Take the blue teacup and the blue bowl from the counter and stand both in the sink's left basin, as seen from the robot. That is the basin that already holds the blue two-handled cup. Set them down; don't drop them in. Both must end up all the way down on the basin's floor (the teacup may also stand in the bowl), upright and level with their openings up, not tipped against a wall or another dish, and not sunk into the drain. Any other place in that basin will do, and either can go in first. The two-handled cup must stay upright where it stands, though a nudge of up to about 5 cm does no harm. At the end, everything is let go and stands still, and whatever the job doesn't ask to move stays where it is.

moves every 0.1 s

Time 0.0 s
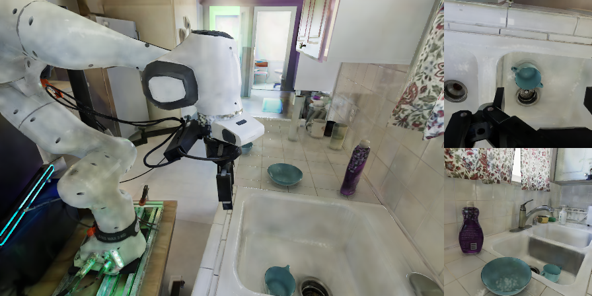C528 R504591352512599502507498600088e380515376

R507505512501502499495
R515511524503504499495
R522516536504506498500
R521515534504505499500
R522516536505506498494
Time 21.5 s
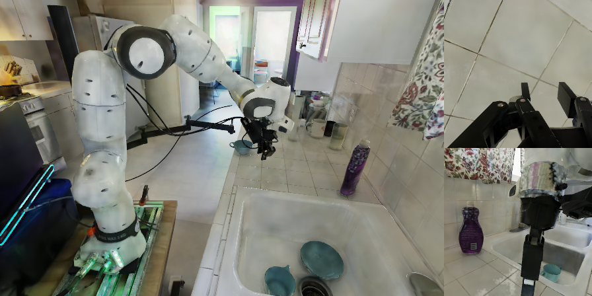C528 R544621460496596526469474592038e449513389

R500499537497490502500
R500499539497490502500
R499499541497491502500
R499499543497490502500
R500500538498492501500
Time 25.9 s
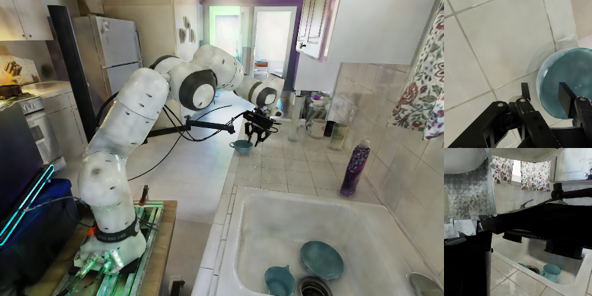C528 R539626498480597510416478550038e471534408

R502529514501489500500
R502523512502494500500
R503518512502496499500
R505512511503497499500
R506508510503497498500
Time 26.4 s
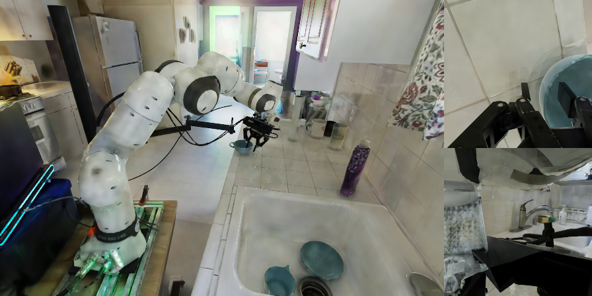C528 R538634499478597508413477544038e473537410

R506506510503497498462
R506505510502497498462
R505505509502497499466
R505505509502498499476
R505505509502498499486
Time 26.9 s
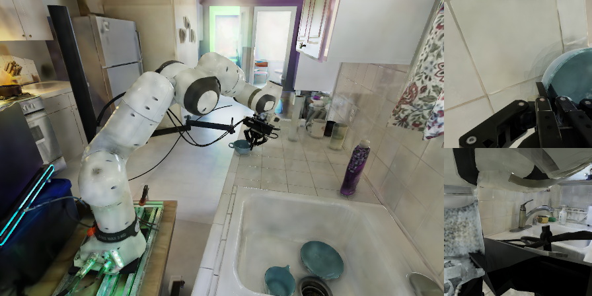C528 R538635501479597509413477543004e473538410

R505504506502499499495
R504503504
R503503502
R501503501
R501503500
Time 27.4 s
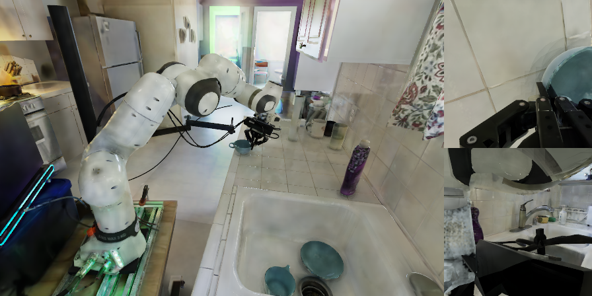C528 R539635502479597510412477541003e474539411

R500503500
R500503499
R500503499
R502494499
R503486498
R511477494
R518468490
R519467488
R517471488
